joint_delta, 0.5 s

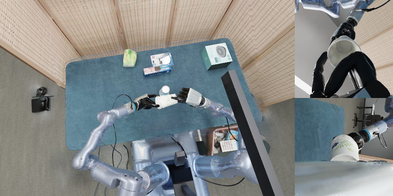R joints 45 -101 13 -44 -119 107 13, 351 -40 303, 2 92 -39, -2 39 92, 55, tips -22 86 127, -34 131 143, -36 73 93, -45 82 72, -60 80 61. L joints -26 -88 -78 -95 -101 49 117, 352 43 269, -3 -92 39, 65 -31 -69, 72, tips 33 78 131, 46 140 137, 41 79 82, 52 86 67, 65 83 53. Camera 139 135 1113, 28 -4 -96, -15 -99 -1

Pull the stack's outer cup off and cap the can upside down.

R467569495489501534548495 L530492480550457538588496t500500500i500500500
